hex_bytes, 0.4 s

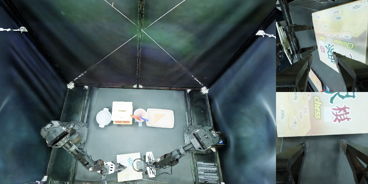R 60 1207 15, -44 89 -5, -11 0 99, 61. L -77 1144 2, 83 55 -6, -55 83 6, 39. Camera 1229, 1 90 44, 100 -2 0

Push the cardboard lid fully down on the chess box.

8008008008008008000277ED8799087BF80C8185D6
